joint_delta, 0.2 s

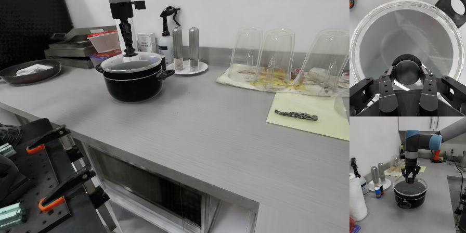R joints -187 -73 103 -120 -90 36, 578 63 188, 0 0 -100, -68 -73 0, 42. Camera 4 -466 352, 72 43 -54, 48 -88 -7

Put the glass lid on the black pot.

R501504507490500501460
